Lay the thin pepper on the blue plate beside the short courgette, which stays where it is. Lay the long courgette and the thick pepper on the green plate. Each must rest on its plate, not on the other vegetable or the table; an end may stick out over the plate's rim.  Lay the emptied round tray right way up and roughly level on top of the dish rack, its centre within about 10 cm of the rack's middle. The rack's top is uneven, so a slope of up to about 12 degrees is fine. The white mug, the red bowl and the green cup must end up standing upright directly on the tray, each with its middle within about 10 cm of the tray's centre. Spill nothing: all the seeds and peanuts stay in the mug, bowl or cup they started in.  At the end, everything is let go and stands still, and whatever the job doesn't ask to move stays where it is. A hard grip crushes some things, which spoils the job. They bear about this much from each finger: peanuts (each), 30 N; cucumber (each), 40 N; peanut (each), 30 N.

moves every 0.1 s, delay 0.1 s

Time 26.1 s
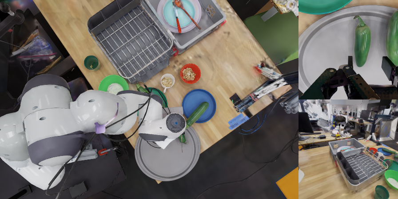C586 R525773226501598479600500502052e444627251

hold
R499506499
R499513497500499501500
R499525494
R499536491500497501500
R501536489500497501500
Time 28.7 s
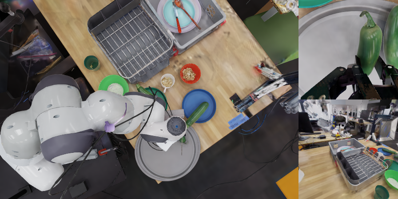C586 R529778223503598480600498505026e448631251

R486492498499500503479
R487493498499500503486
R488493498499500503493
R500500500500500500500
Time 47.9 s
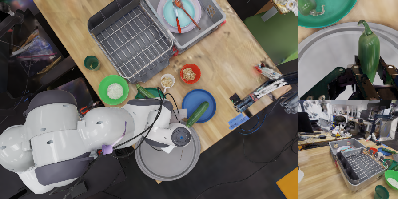C586 R530773232500600498600500503031e448625241

R537472547500526500490
R540484549499530500490
R543497548498532501490
R544511546497533501490
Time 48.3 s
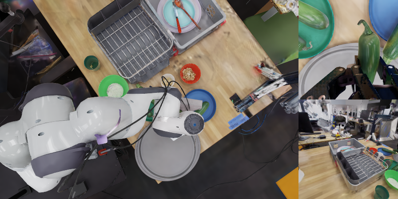C586 R540763246500600500597500477031e447626246

R546521546497533501490
R545532546497533501490
R545539547498533501490
R539546541499526501490
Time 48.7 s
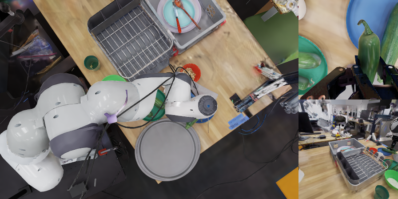C586 R550766258498600496584500446031e452636253

R534551535500520501490
R524550525501512500490
R516546517502507500490
R511535512503504501490
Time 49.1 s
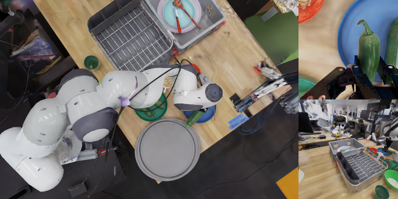C586 R558779265497600493573497431031e458651260

R509525510504503500490
R509514511505502500490
R507508511506502500490
R506505512506502500490
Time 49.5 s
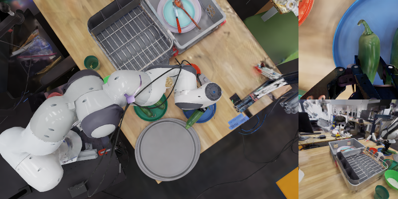C586 R559786265496600491572497430031e460657261

R504504512506502500490
R503505512505501500490
R502505511505501500490
R502505509504501500514
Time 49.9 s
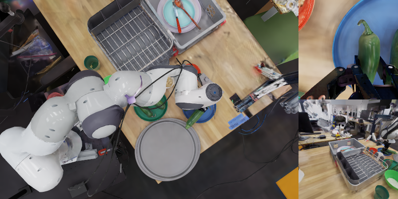C586 R560786267497600493571498430031e461657261

R502505505503500500512
R502503502502499500512
R502502500501499500505
hold
